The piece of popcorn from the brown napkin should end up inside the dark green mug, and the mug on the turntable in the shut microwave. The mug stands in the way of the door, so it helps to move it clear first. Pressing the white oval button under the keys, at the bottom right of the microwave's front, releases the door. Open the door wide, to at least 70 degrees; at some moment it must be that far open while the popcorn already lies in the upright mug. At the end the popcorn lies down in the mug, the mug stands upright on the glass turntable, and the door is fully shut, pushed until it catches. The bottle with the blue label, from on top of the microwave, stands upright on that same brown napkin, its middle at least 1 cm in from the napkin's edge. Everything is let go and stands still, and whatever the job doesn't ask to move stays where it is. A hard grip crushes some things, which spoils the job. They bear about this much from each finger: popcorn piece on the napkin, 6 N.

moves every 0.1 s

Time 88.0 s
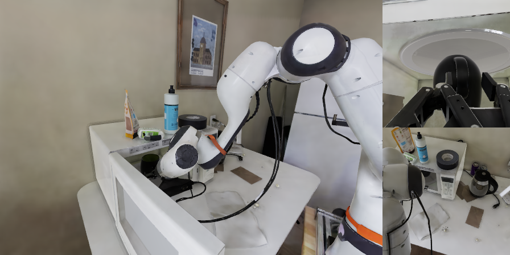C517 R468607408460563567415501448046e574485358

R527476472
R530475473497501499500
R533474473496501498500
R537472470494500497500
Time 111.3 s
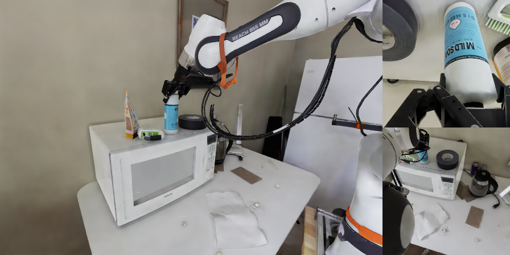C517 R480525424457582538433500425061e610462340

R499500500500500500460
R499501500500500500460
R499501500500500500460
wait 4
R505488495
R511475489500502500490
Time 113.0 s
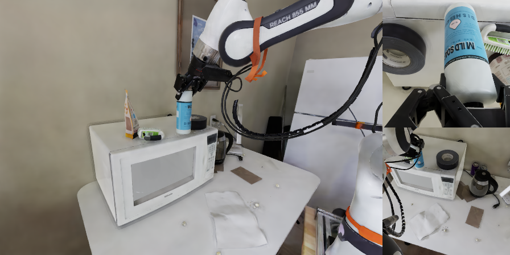C517 R497520409461583541427499431061e628460328

R540494480502507501490
R544496482502508500490
R548498482502510500490
R540497486502508501490
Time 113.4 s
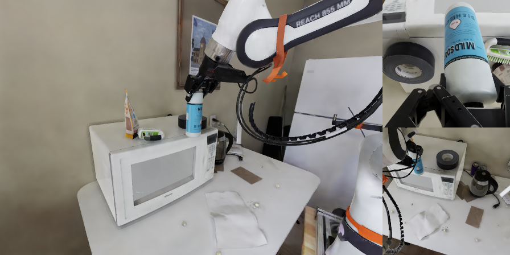C517 R507521403464583543423500436061e637461322

R541501494502509501490
R543505502502510501490
R548510508502511501490
R537507507502509501490
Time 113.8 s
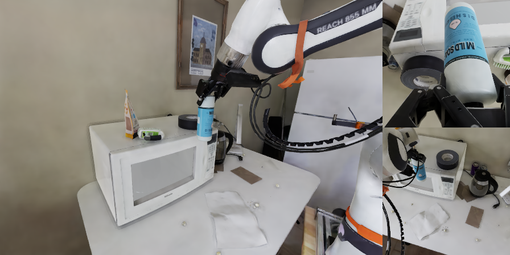C517 R519525403468583546418500442061e644463316

R534509513502509501490
R532510519502509502490
R533514525502510502490
R525509522503508502490
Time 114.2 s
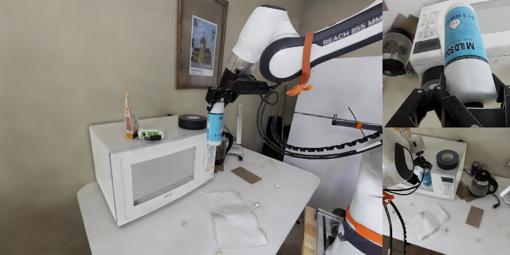C517 R529530407473584548414501450061e647464313

R524510524503507503490
R525511525503507503490
R528514529502508504490
R522509524502507503490
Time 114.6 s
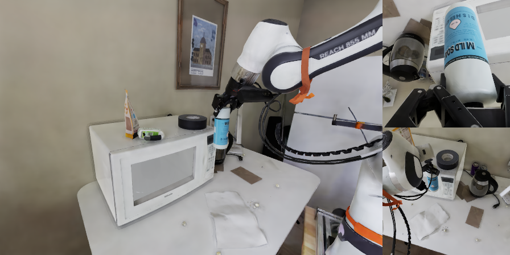C517 R537536414477584550410502456061e646464311

R523510525503507503490
R523511526503508503490
R526514530503509503490
R520510525502507503490
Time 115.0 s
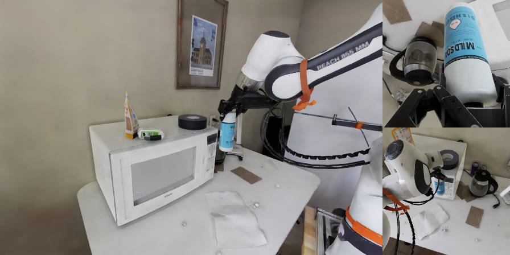C517 R545542420481583552407502464061e645464310

R520512526502506503490
R520514528502507503490
R524517532502508503490
R518514527502507503490
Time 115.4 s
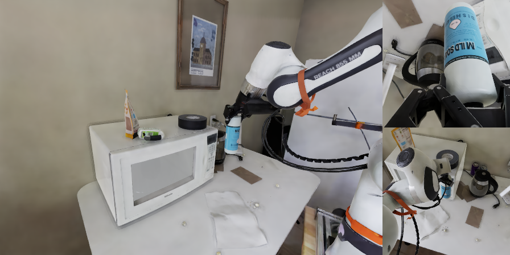C517 R552547426484583553405502469061e643464310

R519515528502507503490
R520516530502508503490
R523518533502510503490
R518514528502508502490
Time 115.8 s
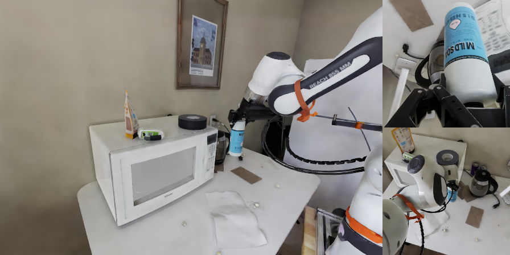C517 R561554433489583555402502479061e638462312

R518515529502509502490
R518516530502511502490
R521519534502513502490
R515514529502511502490
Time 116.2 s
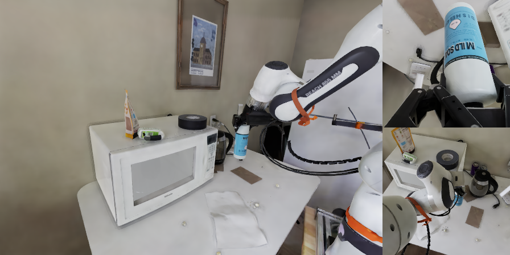C517 R570560439496583556401502490061e633461316

R514515531502512502490
R515515534503515502490
R516516537503516502490
R518519540502517502490
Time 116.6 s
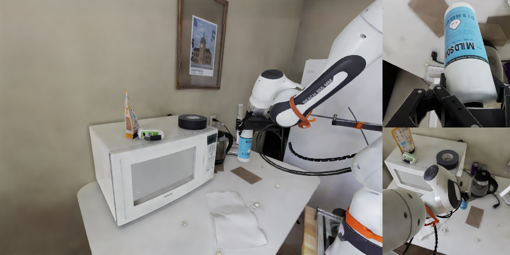C517 R577566445505583556400503505061e627460322

R518521542502518503490
R517519541502517503490
R518521541502518502490
R519522541502518501490
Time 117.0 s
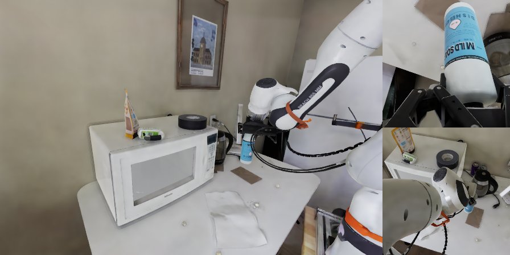C517 R585574453513583555403501523061e623460332

R519521540502518500490
R517526538502517500490
R516531536502515500490
R514534534502513500490
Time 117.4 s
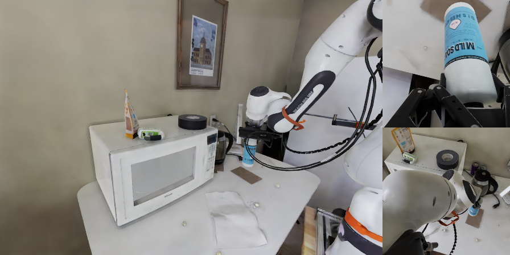C517 R592583460522583552408501538061e620461344

R510528529502510500490
R505526525502507500490
R501522520502504500490
R500519517503503499490
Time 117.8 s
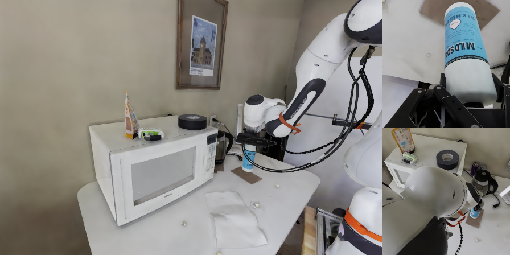C517 R593592463525583550410501544061e619464354

R500517516503502499490
R501513515503501499490
R501510515
R500508514
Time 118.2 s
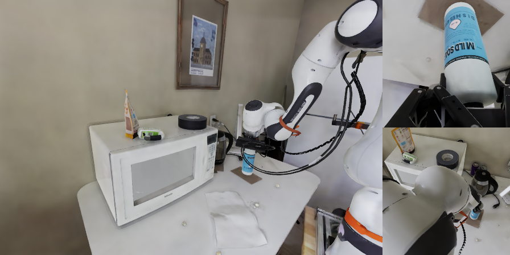C517 R594597463526583550411501545061e618465358

R500507514
R499507513
R499507513
R499505513
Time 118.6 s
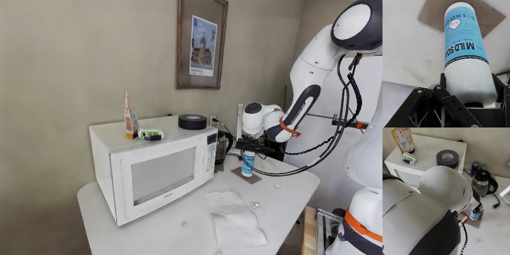C517 R594600463526583550411501545061e618466360

R499502513
R499499513
R498498513
R498497513
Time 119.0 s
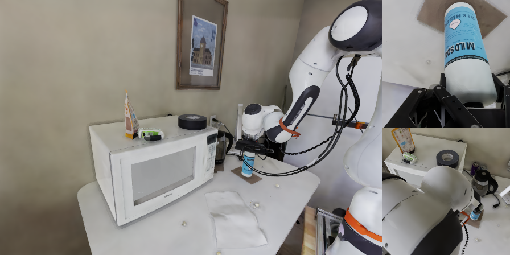C517 R594600465526582550411501545061e618467361

R498498510
R498500507
R498500503
hold
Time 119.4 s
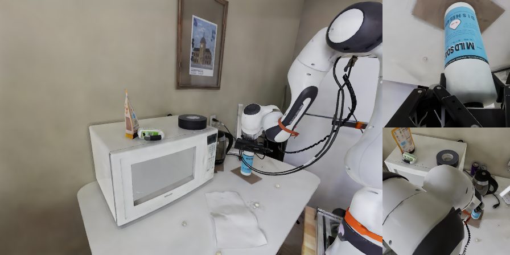C517 R593600467526582552411500545061e617467363

hold
hold
R501499499
R501499499
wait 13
R501504499
R501509499
R501509499
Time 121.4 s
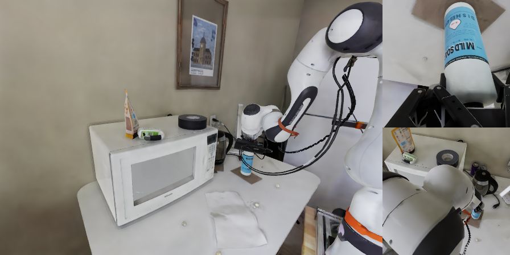C517 R594600467526581552411500545061e617467363

R500509499
R500509499499501501528
R500508499499501501528
R500507499499500501528
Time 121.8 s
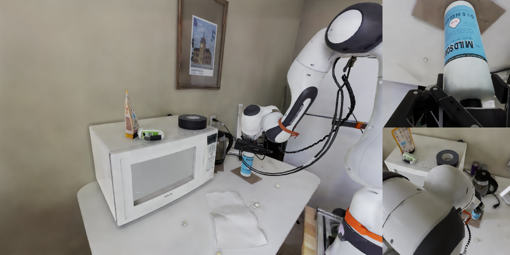C517 R594601467527581552411500545072e617468363

R500507499499500500521
R500507499499500500512
R499507499
R499505500
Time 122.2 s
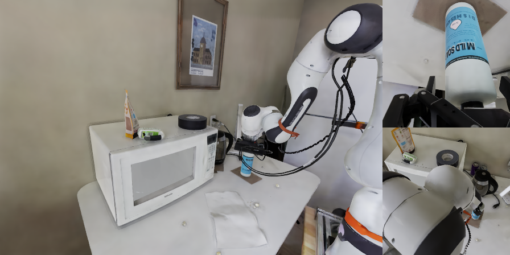C517 R594602466527582551411500546089e617468364

R499503501
R499501502
R498499502
R498499502
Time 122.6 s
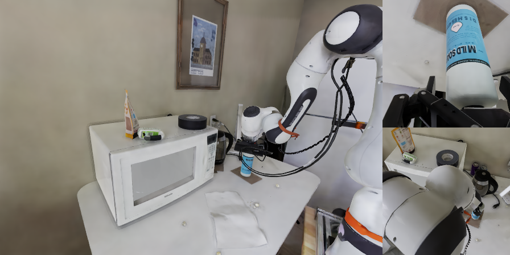C517 R594603466527582551411501546089e617468364

R498499502
R499500502
R497488496499500501500
R494477489497500502500
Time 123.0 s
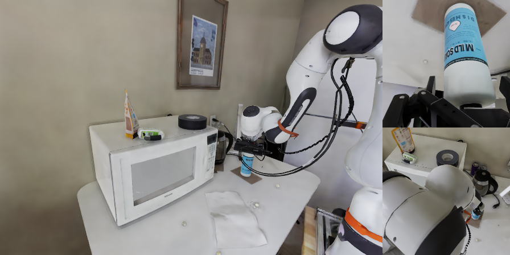C517 R593602467527582551411500546089e617468363

R490460481493500504500
R488444474491499505500
R490433468488498507500
R494429465485498507500
